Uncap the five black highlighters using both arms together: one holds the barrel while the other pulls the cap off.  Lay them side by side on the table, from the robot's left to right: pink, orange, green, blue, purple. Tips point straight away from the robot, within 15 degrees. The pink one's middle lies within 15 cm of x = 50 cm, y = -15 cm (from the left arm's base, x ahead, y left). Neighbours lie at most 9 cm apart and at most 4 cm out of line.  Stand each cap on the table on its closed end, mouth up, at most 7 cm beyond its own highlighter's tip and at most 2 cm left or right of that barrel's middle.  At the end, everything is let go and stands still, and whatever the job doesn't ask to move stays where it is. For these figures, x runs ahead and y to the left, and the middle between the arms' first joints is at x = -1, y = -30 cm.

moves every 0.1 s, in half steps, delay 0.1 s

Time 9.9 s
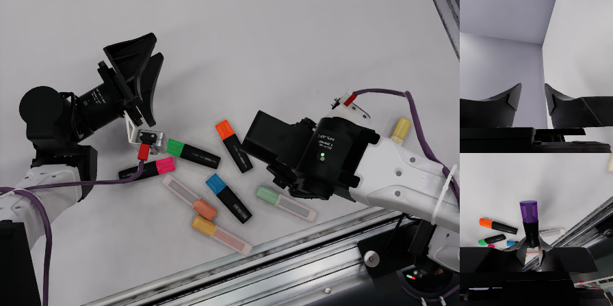C582 R528667266506598518577507437026 L474649313583504556506599484056

R439470537499474551490
R427480539501472557490
R420484539502468559490
R420486537503468563490
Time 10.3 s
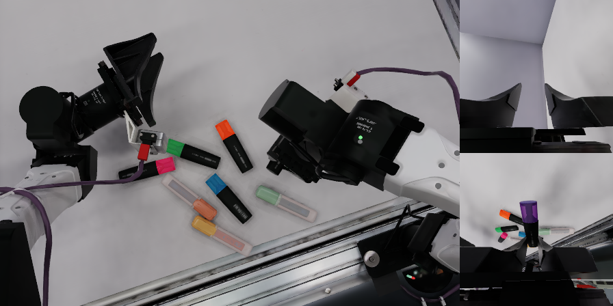C582 R523661272485597518578523442026 L474649313583504556506599484056

R417480540506466564490
R413474542507466568490
R413470542510466569490
R411468542510464569490
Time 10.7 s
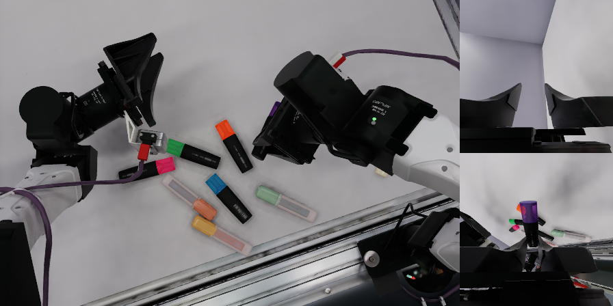C582 R515659278460590517576543451026 L474649313583504556506599484056

R413472542510464569490
R413474542510464569490
R417474540510464569490
R418468538510464571490
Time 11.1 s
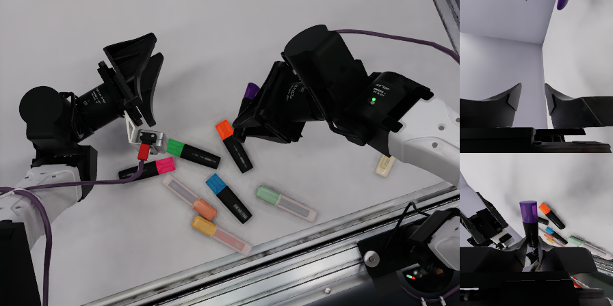C582 R506656285436576513567562459026 L474649313583504556506599484056

R420460537513464572490
R422458538513464572490
R426454537515464573490
R428448536515464573490
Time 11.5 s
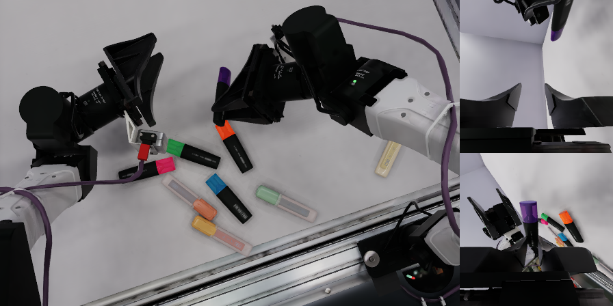C582 R496656291418558505553578466026 L474649313583504556506599484056

R444444526515472560490
R448434527517474560490
R454430525518476557490
R457436528518476555490
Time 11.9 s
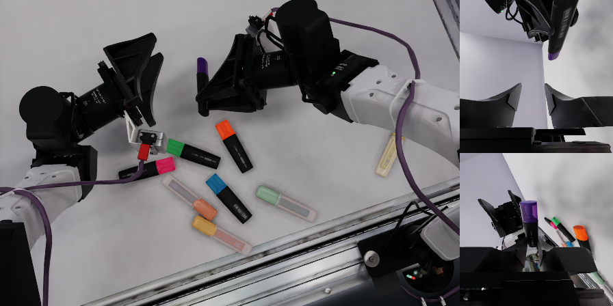C582 R489654295408539498538588470026 L474649313583504556506599484056

R469452520514480544490
R477454513514480540490
R482454509514482540490
R481456511516482539490
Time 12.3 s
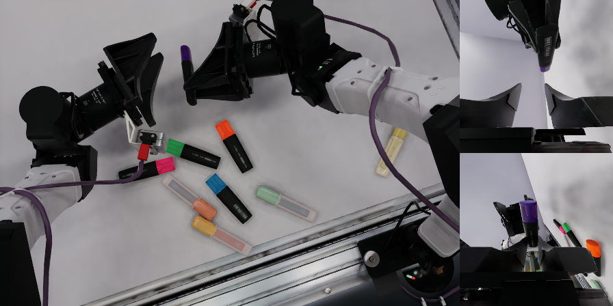C582 R484651299403524494524593474026 L474649313583504556506599484056

R485464512513482538490
R488466508514482533490
R492466507514484533490
R493466505514484533490
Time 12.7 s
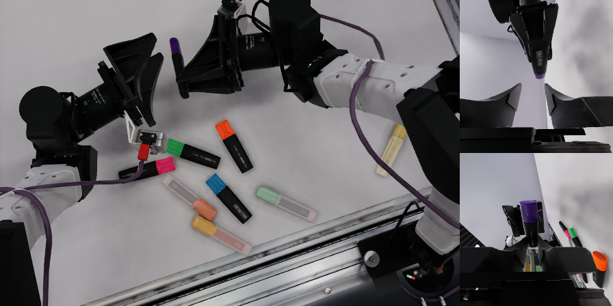C582 R481650301401514491516595474026 L474649313583504556506599484056

R498470501515486529490
R501476497514488522490
R506476494514490516490
R507478495514490514490
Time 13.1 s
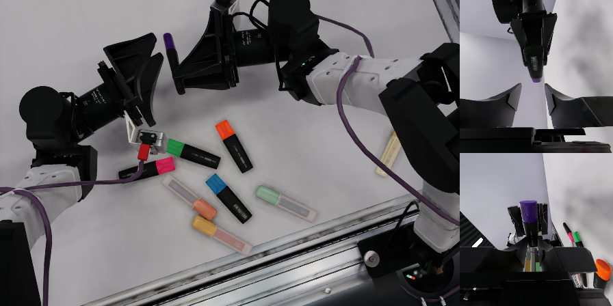C582 R480648302401507488510596475026 L474649313583504556506599484056

R507482495513492512490
R507482495513492512490
R506484498512494510490
R504490499510494509490
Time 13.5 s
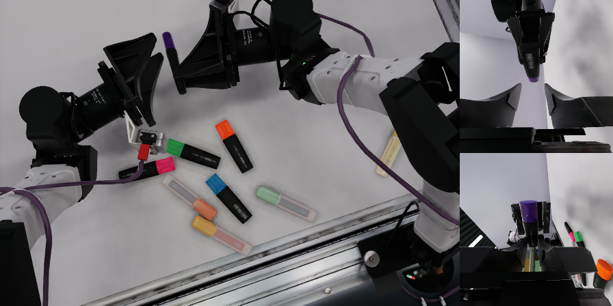C582 R480647302401504486507597478026 L474649313583504556506599484056

R500494500506496506490
hold
hold
hold
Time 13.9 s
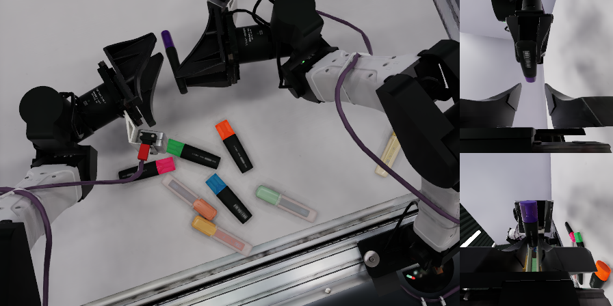C582 R481646301401502484505598481026 L474649313583504556506599484056

hold
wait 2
L506498506503500501500
L510496511
L524492519505500502500
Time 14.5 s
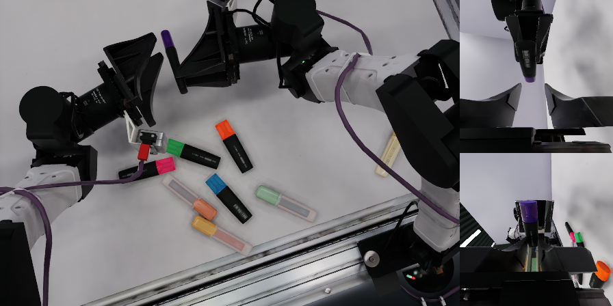C582 R481645301401501484504598482026 L474649313583504556506599484056

L536492523506502504500
L538498518
L538504510
L524508502499500503485
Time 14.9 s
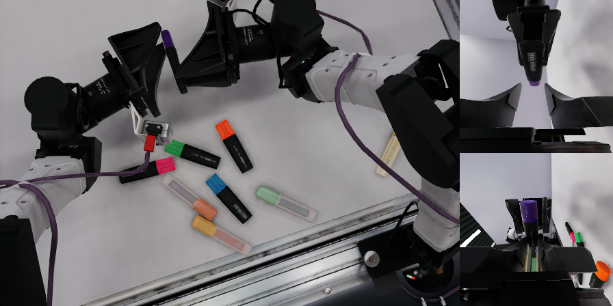C582 R481645301401501484504598482026 L477646317583502555505599488056

L513510502498500501485
L511508500501500502488
L511508500
L513504500
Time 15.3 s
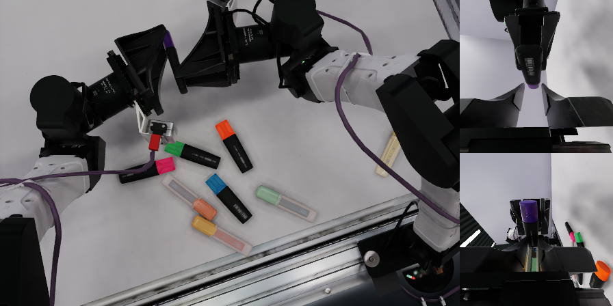C582 R481645301401501484505598481026 L477647317583503556505599487042

L513502500
L510500499
L508500499500502500467
L504500499500500500467
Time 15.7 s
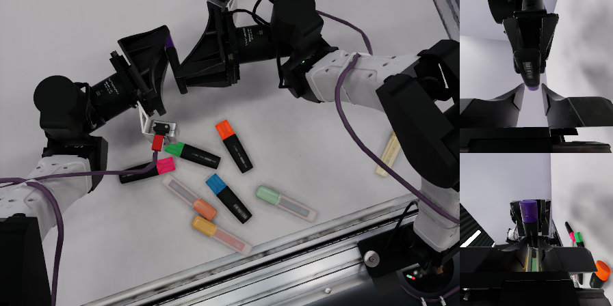C582 R481646301401502484505598481026 L479648317583503555505599487033

L500500500500500500476
L500498500500500500484
L500498500500500500484
L500498500500500500484
R502500495 L498498505
R503498490 L497500510
R507496478 L492502526
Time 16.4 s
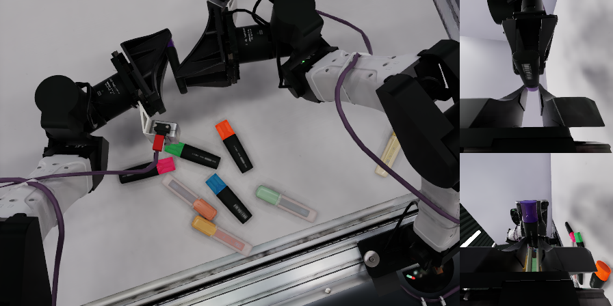C582 R481646302401502484505598481026 L479648317583503555505599487025

R511496466 L486504539
R519494453 L480506550
R523488434501494502490 L470504558
R520482420503488503490 L460500565502490499490
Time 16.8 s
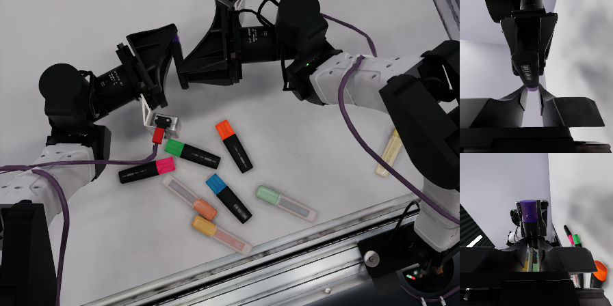C582 R482647304400503494504598479026 L482650320588503548504599486025

R520478406503480503490 L446500575503482501490
R521482416503478503490 L437502563500480500490
R529482449505488502490 L446510534496488499490
R543488483511492494490 L460518514488486491490
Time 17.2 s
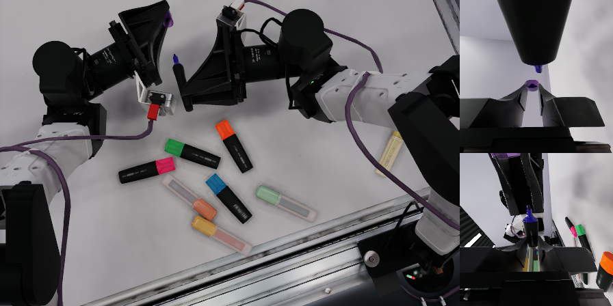C582 R484646293401504486507597479026 L476648330584502554504599490025

R554496504515494482490 L469520509483482483490
R568508523523494469490 L485520512477474472490
R573522531525492457490 L496522512475468464490
R573534533525490451490 L507530513473462459490
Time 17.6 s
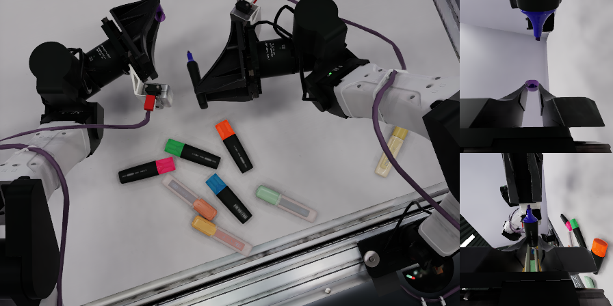C582 R491645298402515488517598486026 L473649333578499562513598485025

R576546528523488445490 L519534510469462456490
R583558519517488441490 L521532512471460453490
R587562518516488437490 L512528515471458453490
R590564519516488437490 L503526516472456453490
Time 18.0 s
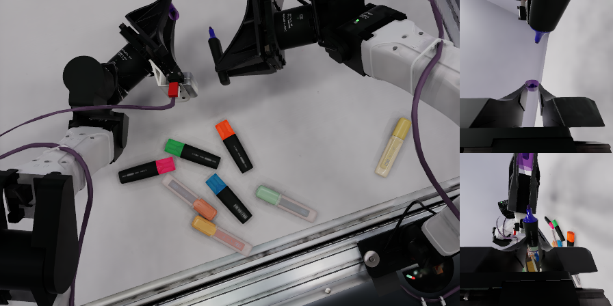C582 R499647306407536490536593498026 L479653335569496572531592476025

R590570521515490435490 L500528517472456453490
R593580522513490434490 L502528516472456453490
R595582521512492432490 L503526516472456453490
R594572526513492434490 L504520518475456454490
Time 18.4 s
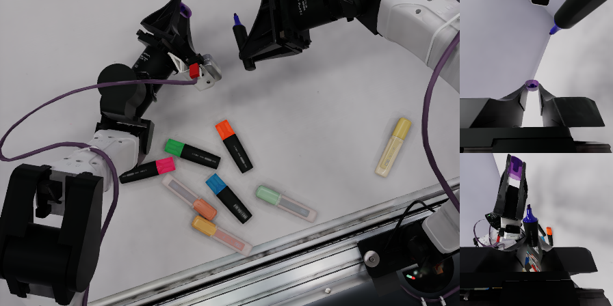C582 R509652313420560494560580509026 L482658337554495584552581472025

R594564530515492435490 L504514522477456453490
R592560533516492437490 L503514527477454453490
R594560537516492437490 L501518527474454452490
R594560537516492437490 L502522525474456452490
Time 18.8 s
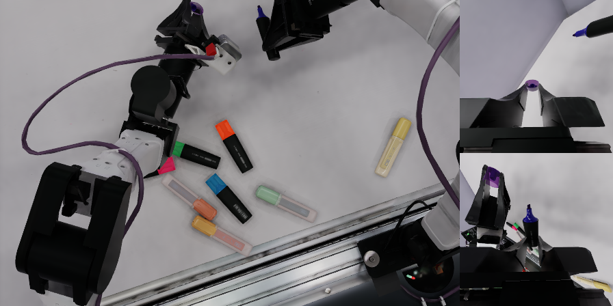C582 R520658321443582501581556519026 L487661340534497594573564476025

R595558540516494437490 L504526522472456453490
R595554540516494437490 L503530520472456453490
R596550542518494436490 L505532520471456453490
R588544539516496439490 L507532519471456455490
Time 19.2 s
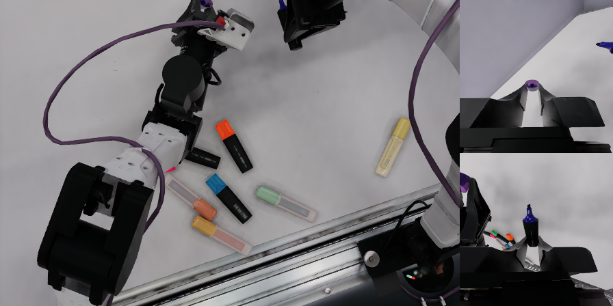C582 R530664327463593509591534524026 L490663343518503598586548483025

R580540533515496441490 L506534517471456455490
R561532521510496452490 L507536514471456455490
R545524512506496464490 L507542513471456455490
R530518502502496476490 L507544513471456455490
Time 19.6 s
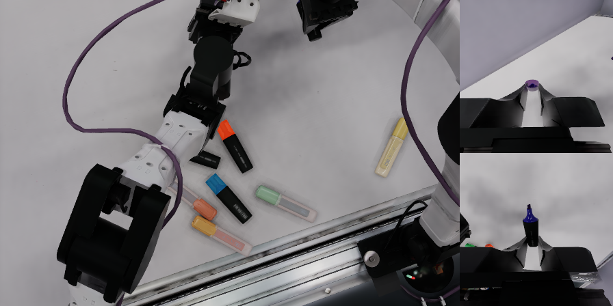C582 R539668333485597517596510526026 L494666346501512599596529495025

R520514495498496484490 L508544510469456456490
R512512492496496489490 L505548507470458458490
R507512491497496491490 L503550501471460461490
R505512490495496491490 L496556495477470472490
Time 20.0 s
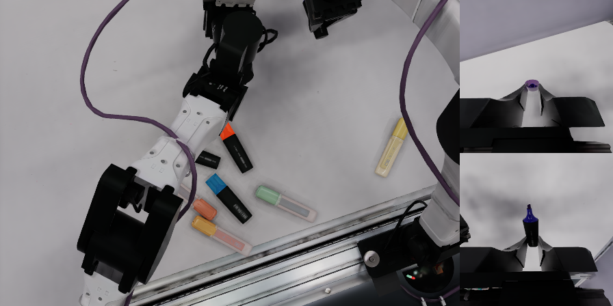C582 R541668334490598519596505526026 L497669349487525596599510511025

R505512490495496491490 L490560491483478481490
R505512490495496493490 L488558490487486488490
R504510492496496495490 L490544495493488492490
R504506494 L494524500497492492490
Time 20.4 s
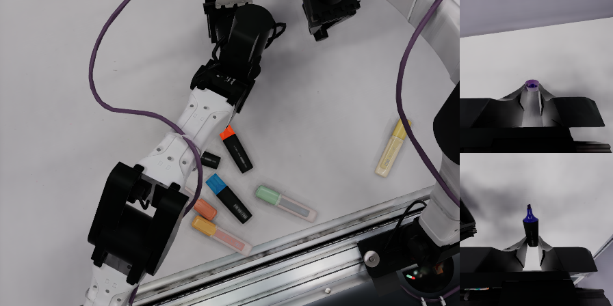C582 R541669334493598518596502527026 L497677347481535592598503519025

R503504497 L495510504502492495490
L495504504502494495490
L496506506505494496490
L495506504503496497490
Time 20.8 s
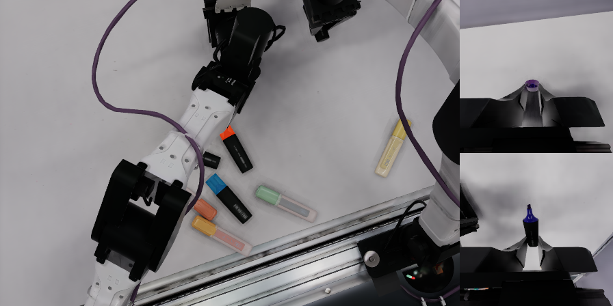C582 R542669333493598518596501528026 L497680347480537591598502521025

L495504504503496497490
L498500505505496496490
L498500505505496496490
L498500505505496496490
L498500505505496496490
L497500503
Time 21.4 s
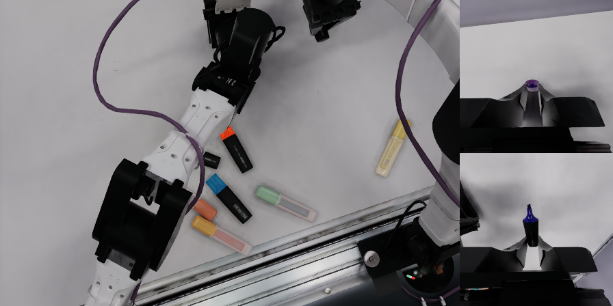C582 R542669333493598517596501528026 L497681347479537591598502522025

hold
hold
hold
hold
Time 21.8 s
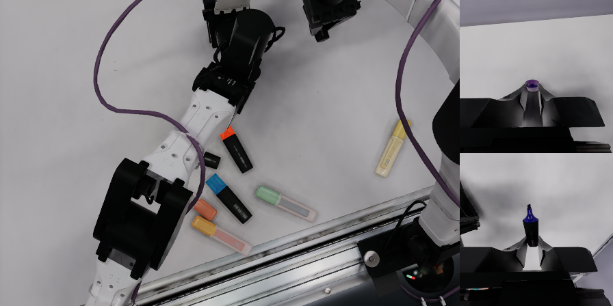C582 R542669333493598517596501528026 L497681348478536591597500523025

hold
L498500501500500500525
L498498501500500500525
L498500501498500501522
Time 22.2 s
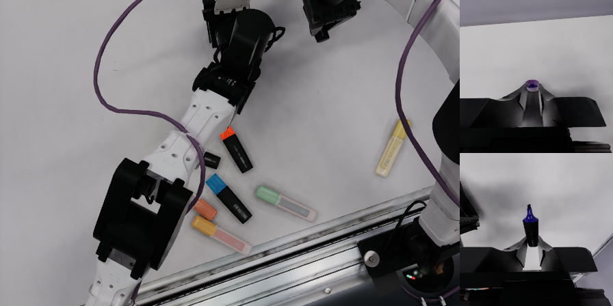C582 R542670333494598517596501528026 L497681348478535591597500523047

hold
L498486501
L499474498
L497444499
L497416499
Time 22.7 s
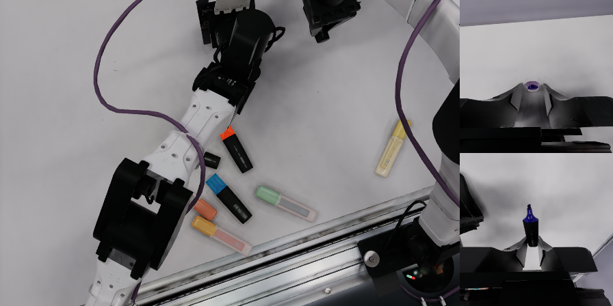C582 R542670333494598517596501528026 L497681348478536591597500523049

L497396499
L495370491498506501500
L493344486498512501500
L493354487500512500500
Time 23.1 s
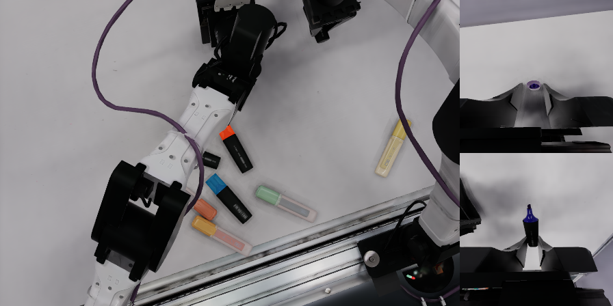C582 R542670333494598517596501528026 L497678346478539589597503523049

L495376487500514500500
L485412463492524507500
L471444438479534514500
L469462437478532516500
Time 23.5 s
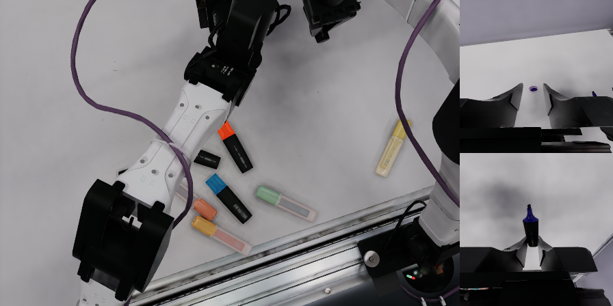C582 R542670333494598517596501528026 L497662344484538591599502517049

R493500498 L465446436479536514500
R485500495 L465438432483540512500
R485500495 L470454434483538512500
R459504485 L470462428481540513500
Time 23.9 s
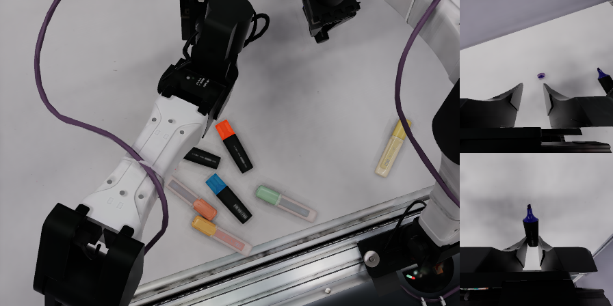C582 R541670333494598517596501529026 L492660335494547588600509502049

R437506478 L473464429481542513500
R432508475 L472478427479538514500
R423506474 L471482425479538514500
R421500481504508501490 L472478427481538511500
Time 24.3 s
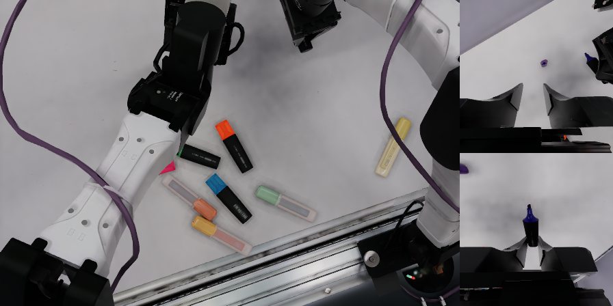C582 R533672328493599515595502531026 L488657327504554584598514486049

R418496485507510502490 L472484421479540512500
R411492487507510502490 L470486415477542513500
R409490484507508502490 L468488411477544513500
R417490487507508502490 L471492413479542512500
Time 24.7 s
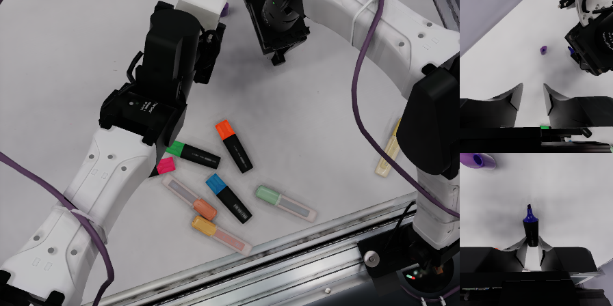C582 R520675323493599514595503531026 L483656318513562577594517470049

R433498486504508501490 L468498403477546513500
R445504488504510499490 L465502396473548514500
R464502496504510499490 L472502410477542513500
R478510504506508498490 L471504406477544513500
